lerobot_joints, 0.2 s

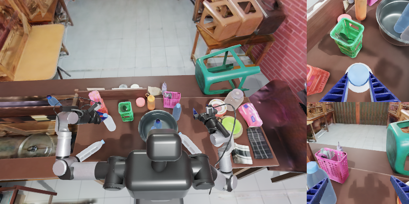R joints 3 -38 -31 -136 -60 56 -94, 444 -322 275, 94 25 -24, 26 -96 0, 103. L joints -6 81 28 -96 112 84 133, 387 361 283, 43 -56 -71, -79 -61 0, 33. Camera -159 10 1339, 52 1 -85, -2 -100 -2
{"right_j1.pos": 3.1, "right_j2.pos": -37.9, "right_j3.pos": -30.8, "right_j4.pos": -136.1, "right_j5.pos": -60.0, "right_j6.pos": 56.2, "right_j7.pos": -94.2, "right_grip.pos": 100, "left_j1.pos": -5.7, "left_j2.pos": 80.6, "left_j3.pos": 28.4, "left_j4.pos": -96.0, "left_j5.pos": 112.5, "left_j6.pos": 83.7, "left_j7.pos": 133.2, "left_grip.pos": 32}

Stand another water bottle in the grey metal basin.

{"right_j1.pos": 3.1, "right_j2.pos": -37.9, "right_j3.pos": -30.8, "right_j4.pos": -136.1, "right_j5.pos": -60.0, "right_j6.pos": 56.2, "right_j7.pos": -94.2, "right_grip.pos": 100, "left_j1.pos": -13.5, "left_j2.pos": 84.1, "left_j3.pos": 21.2, "left_j4.pos": -101.4, "left_j5.pos": 115.3, "left_j6.pos": 80.7, "left_j7.pos": 127.9, "left_grip.pos": 14}
